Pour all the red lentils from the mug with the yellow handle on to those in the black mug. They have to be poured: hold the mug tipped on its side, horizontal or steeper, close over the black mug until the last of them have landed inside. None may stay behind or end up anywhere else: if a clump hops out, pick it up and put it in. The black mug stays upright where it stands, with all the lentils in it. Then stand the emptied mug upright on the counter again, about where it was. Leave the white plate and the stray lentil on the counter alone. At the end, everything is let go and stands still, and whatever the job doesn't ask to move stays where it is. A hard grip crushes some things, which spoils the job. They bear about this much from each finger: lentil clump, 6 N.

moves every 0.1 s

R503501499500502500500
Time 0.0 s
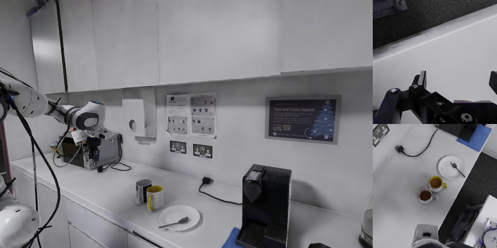C507 R370587500478597514441476577087e350507376

R505501497500504500500
R518503491502514501500
R530504485503524502500
R546506475505535504500
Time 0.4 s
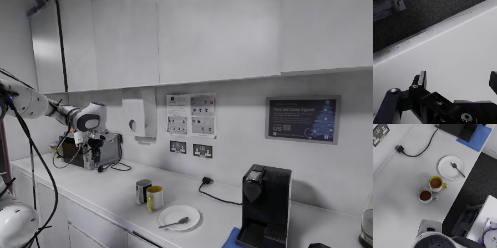C507 R375588499479596516452475584087e350507375

R554506467507542506500
R559506461508546508500
R561505457509547509500
R561505456509547511500
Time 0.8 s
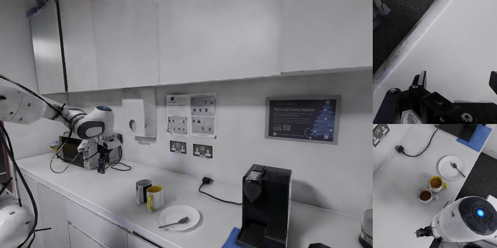C507 R394591489482594530493468594087e345509368

R561505456510547512500
R562506456510546514500
R562506457510545515500
R563506457510544517500
